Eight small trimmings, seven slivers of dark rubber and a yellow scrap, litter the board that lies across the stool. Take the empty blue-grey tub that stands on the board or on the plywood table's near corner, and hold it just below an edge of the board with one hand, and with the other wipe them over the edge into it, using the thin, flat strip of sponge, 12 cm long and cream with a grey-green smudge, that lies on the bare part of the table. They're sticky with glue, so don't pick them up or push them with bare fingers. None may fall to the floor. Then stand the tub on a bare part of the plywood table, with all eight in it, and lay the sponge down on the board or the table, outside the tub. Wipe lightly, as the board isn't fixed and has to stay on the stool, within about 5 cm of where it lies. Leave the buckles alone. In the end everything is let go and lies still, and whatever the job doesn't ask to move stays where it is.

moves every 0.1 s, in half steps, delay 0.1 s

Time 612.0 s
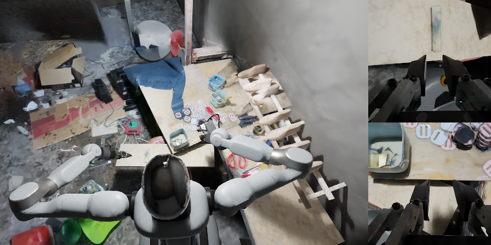C562 R528813389483589542591497542031e621724315 L414834361547585523587451505023e348721275

hold
hold
hold
hold
hold
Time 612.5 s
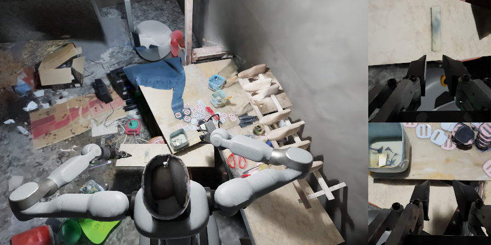C562 R528813389483589542590497542031e621724315 L414834361547585523587451505023e348721275

hold
hold
hold
hold
hold
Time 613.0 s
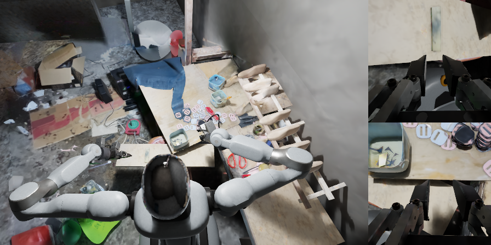C562 R528813389483589542590497542031e621724315 L414834361547585523587451505023e348721275

done
